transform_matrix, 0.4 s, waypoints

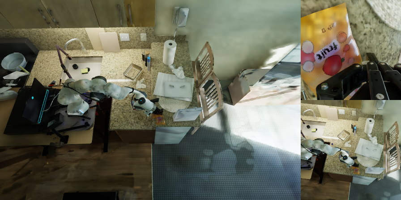R 815 -237 142, 54 -10 -84, 82 -17 55, 2. Camera 601 -813 1644, 8 45 -89, 99 -17 0
matrix: 0.196 0.818 0.540 0.815 0.980 -0.168 -0.102 -0.237 0.007 0.550 -0.835 0.142; gripper: 0.002

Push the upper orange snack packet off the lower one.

matrix: 0.132 0.852 0.507 0.781 0.991 -0.113 -0.068 -0.275 0.000 0.512 -0.859 0.187; gripper: 0.061
